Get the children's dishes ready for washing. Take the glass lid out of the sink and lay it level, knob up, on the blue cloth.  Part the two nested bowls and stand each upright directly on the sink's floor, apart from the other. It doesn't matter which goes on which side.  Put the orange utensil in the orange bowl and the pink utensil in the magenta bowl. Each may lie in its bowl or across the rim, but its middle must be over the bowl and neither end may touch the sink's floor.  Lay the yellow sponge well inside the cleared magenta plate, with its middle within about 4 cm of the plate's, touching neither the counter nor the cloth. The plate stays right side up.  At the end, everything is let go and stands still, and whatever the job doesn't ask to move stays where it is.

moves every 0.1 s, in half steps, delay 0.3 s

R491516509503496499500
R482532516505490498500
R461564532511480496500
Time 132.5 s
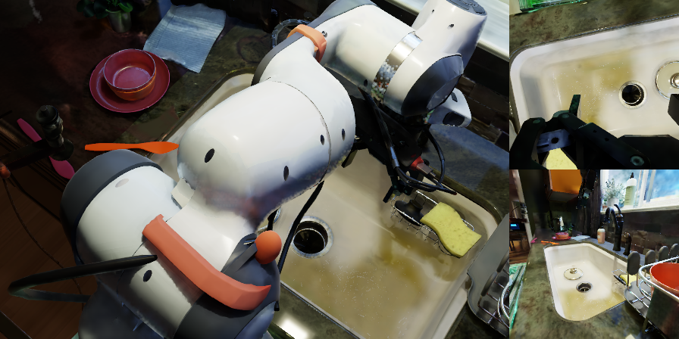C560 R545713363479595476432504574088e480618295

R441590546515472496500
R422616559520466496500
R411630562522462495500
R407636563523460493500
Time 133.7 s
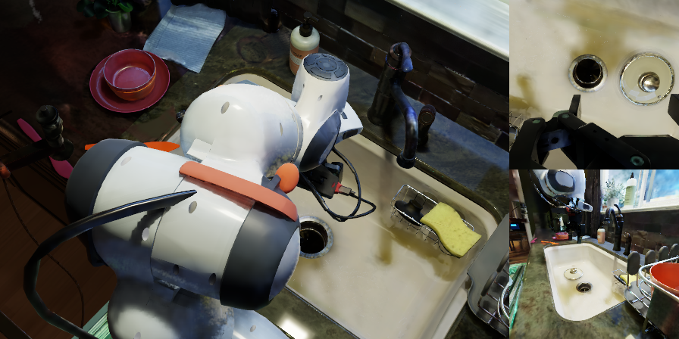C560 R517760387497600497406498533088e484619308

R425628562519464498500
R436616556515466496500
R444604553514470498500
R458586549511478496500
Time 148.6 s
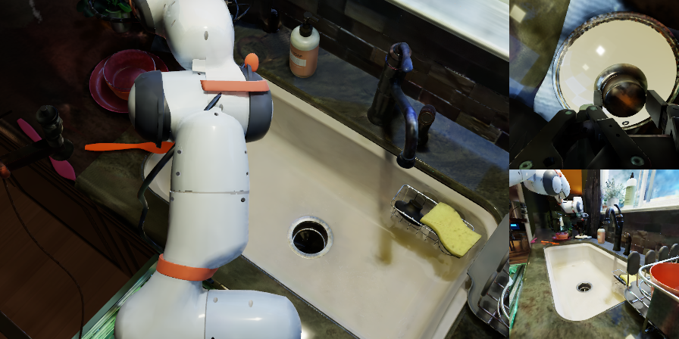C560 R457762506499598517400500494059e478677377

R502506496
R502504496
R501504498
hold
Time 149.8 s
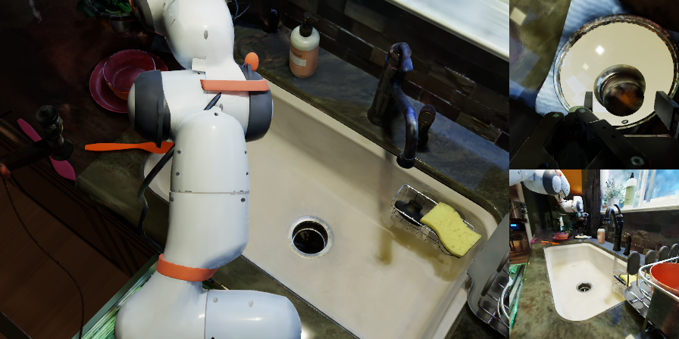C560 R457759505498599516400498497063e478673376

R435438326485542517489
R438458319486542516500
R450474327488538512500
R459480346492536512500
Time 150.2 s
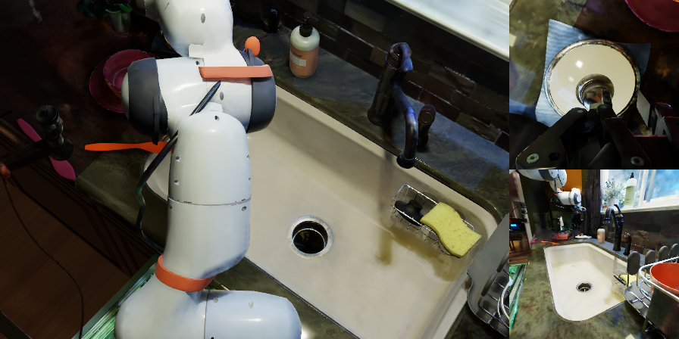C560 R447744493490599512402489515032e479658369

R470480376496530509500
R477478399498528508500
R485480427499522506500
R491482447502518505500
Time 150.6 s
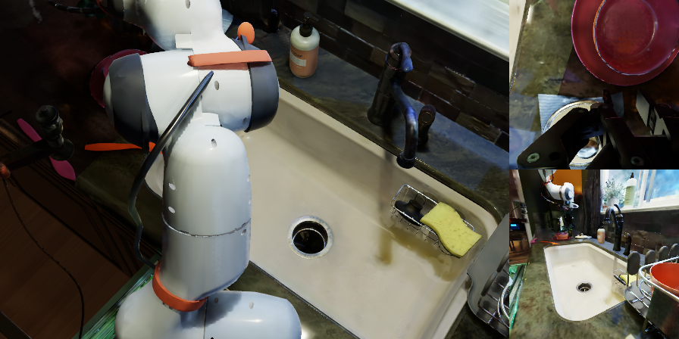C560 R438741470485599506406484532032e479642356

R497486472503512503500
R501488489505510504500
R500490500505508503500
R499490506505506503500
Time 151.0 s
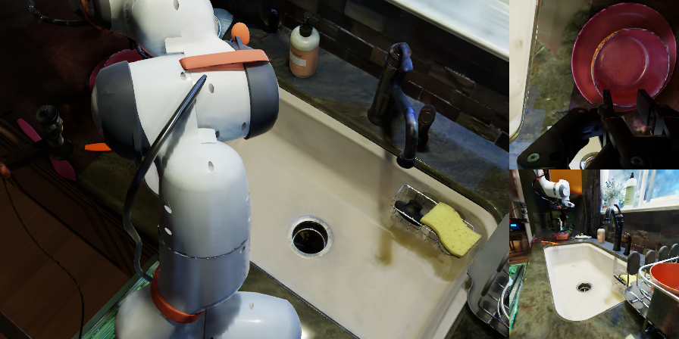C560 R436740460484599505409483539032e479635349

R498490508505506503500
R498490508505506503500
R499490506505504503500
R499494502
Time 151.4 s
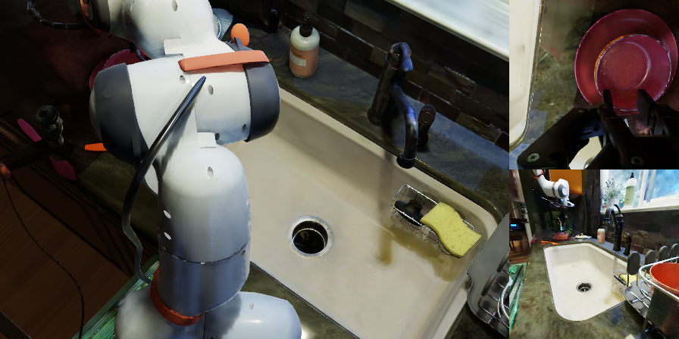C560 R436740459484599505410483540032e479634348

R500496500
hold
hold
hold
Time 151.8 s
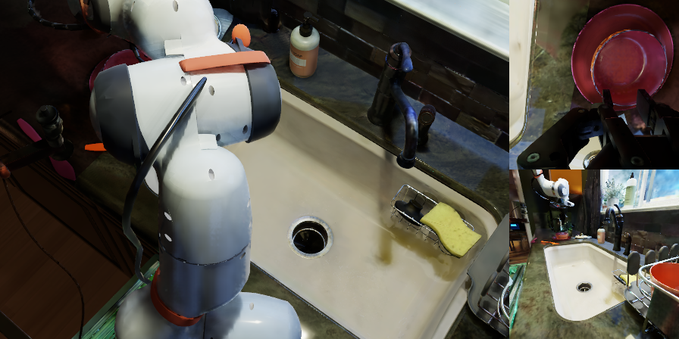C560 R436738460483598508411481541032e479634347

hold
R506516496
R511530490
R520550481
R527564475
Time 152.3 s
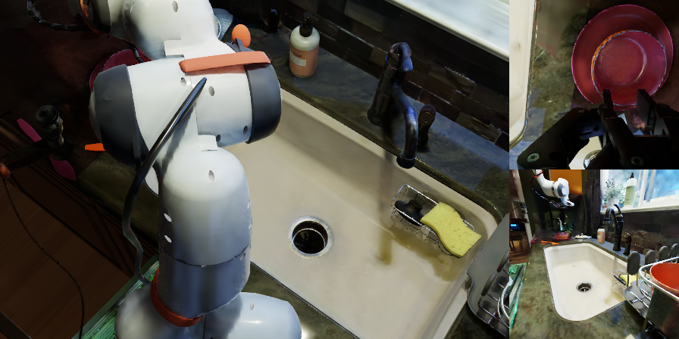C560 R436739460483598508411481541032e480633347

R520570481
R512568488
R498564499
R492564507
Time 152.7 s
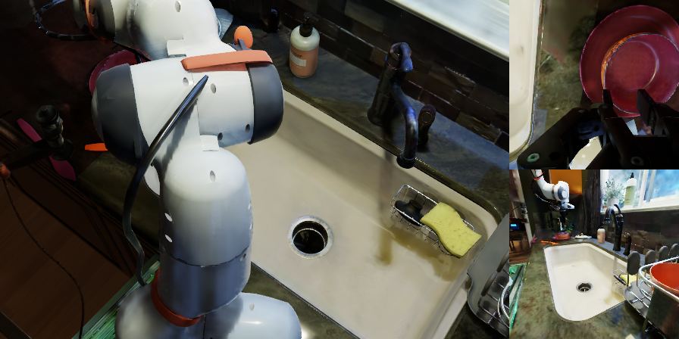C560 R439746457483598508412481543032e480633347

R491556514
R491550514
R493534515501494498500
R494522513501494498500
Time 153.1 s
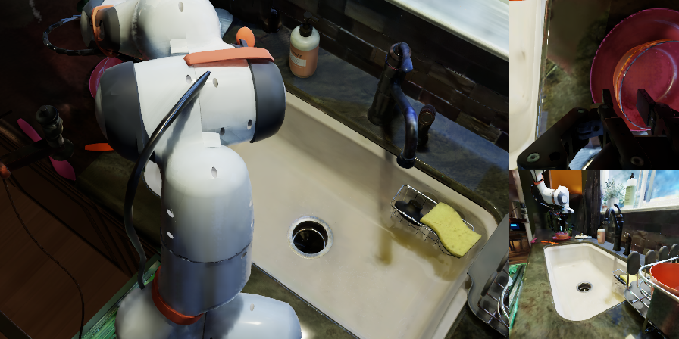C560 R439754455482598508412481544032e481635349

R494514513501494498500
R496510514502494496500
R496510514502494496500
R496510514502494496500
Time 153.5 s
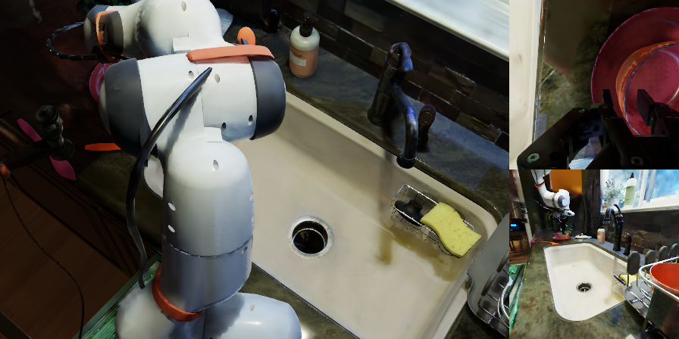C560 R439757455482598508412480544032e481636351

R499510513500494496500
R500508513
R503506512
R503502508
R504500502
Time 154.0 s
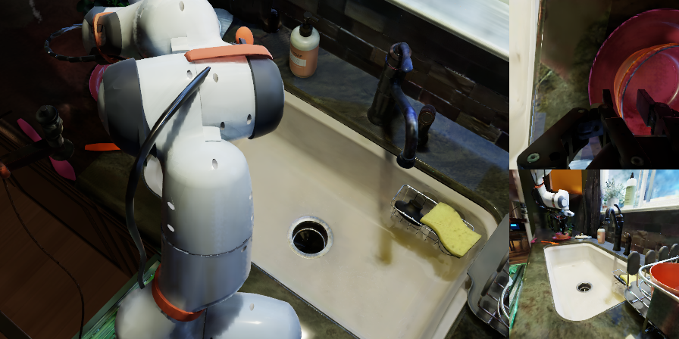C560 R438758456483598508411481542032e480637351

hold
R503498495
R501496494
R500498496
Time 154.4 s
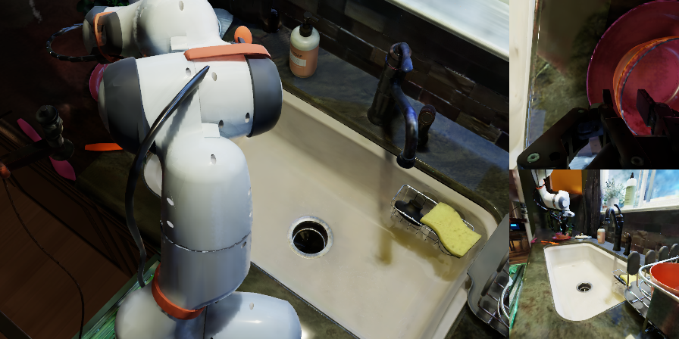C560 R438759458483598508411481541032e480638352

R500498496
R500498496
hold
hold
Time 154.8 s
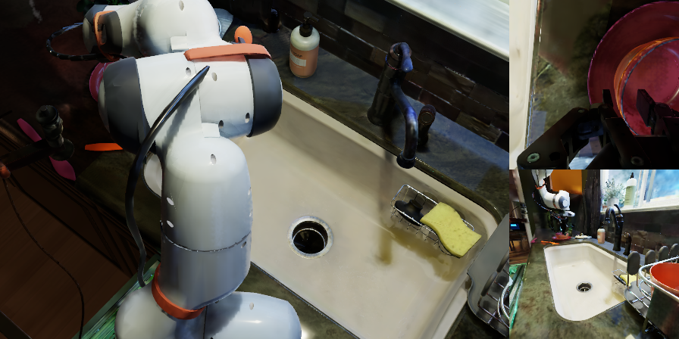C560 R438759457483598507411482541032e480638353

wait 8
R501498498500500500468
R501500498500500500468
R501500498500500500471
R501500498500500500481
R501500498500500500491
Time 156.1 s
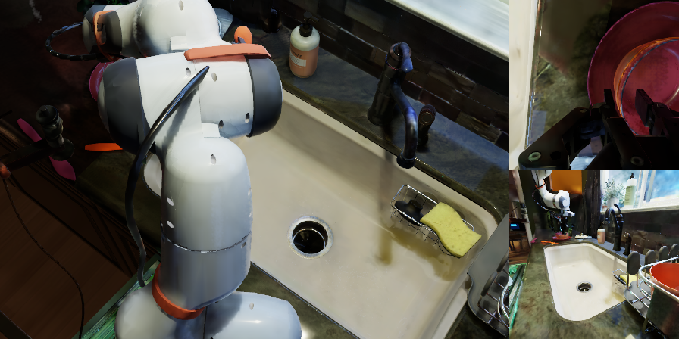C560 R438759457483598507411482541019e480638352

R501500498
hold
hold
hold
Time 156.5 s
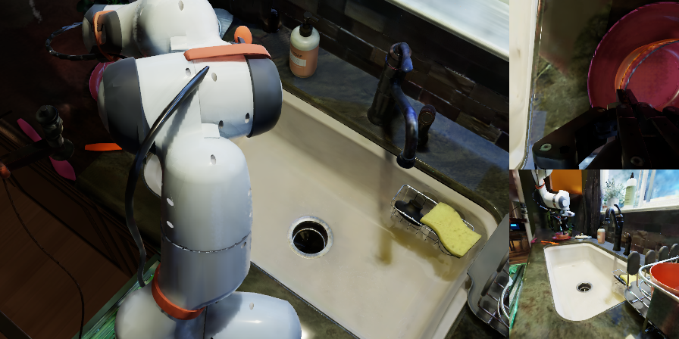C560 R438759457483598507411482541003e480637352

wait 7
R500484500
R500468500
R500450500
R498438499
R507416490
R514400480
R548420440497502505497
